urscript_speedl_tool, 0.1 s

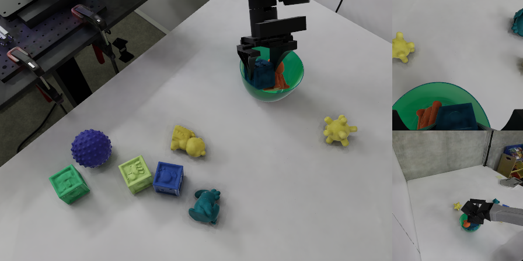R 152 621 477, 15 74 -66, -97 0 -22, 49. Camera 701, 0 89 46, 100 0 0

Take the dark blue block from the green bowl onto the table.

speedl(in_tool([0.090, -0.026, -0.083, 0.09, 0.05, 0.08]), a=5)
rq_move(121)
